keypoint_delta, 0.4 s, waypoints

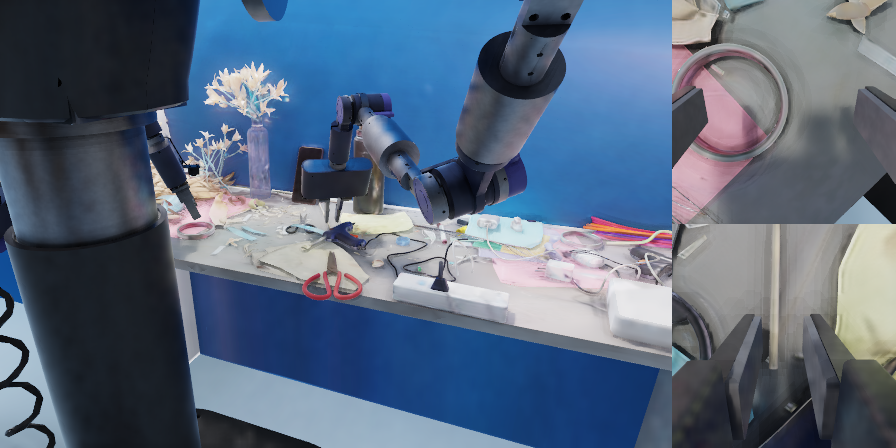R -10 394 1058, -9 90 42, 98 0 20, 19. L -332 346 985, 32 94 14, 38 1 -93, 70. Camera 426, 0 36 93, 100 0 0

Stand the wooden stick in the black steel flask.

R497504492505500503496501500 L500500500502500496498500505
